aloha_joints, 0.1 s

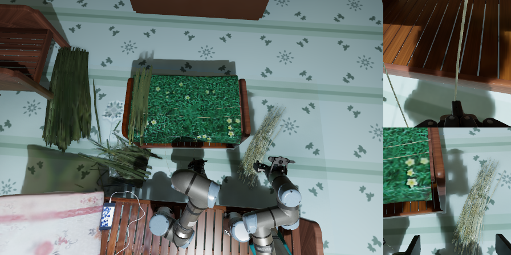R joints -73 -53 -111 -77 80 16, 373 -310 439, 50 -2 -86, -3 -100 0, 88. L joints -113 -133 -144 39 119 -30, 418 62 -47, 62 27 -74, 30 -95 -10, 1. Camera 232 66 1497, 27 2 -96, 8 -100 0
[-1.967, -2.314, -2.510, 0.674, 2.081, -0.516, 0.01, -1.270, -0.925, -1.936, -1.352, 1.405, 0.286, 1.00]

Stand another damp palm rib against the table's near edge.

[-1.962, -2.344, -2.504, 0.698, 2.074, -0.513, 0.00, -1.270, -0.925, -1.936, -1.352, 1.405, 0.286, 1.00]
